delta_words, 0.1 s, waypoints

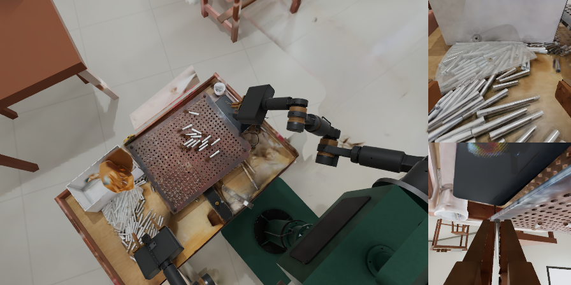R 78 909 398, -65 71 28, -39 0 -92, 3. L -249 940 -57, -62 36 70, 76 3 65, 72. Camera 1016, 0 96 26, 100 0 0

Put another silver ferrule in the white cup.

R left 28 away 75 tipaway 3 tipleft 9 close 3 L up 2
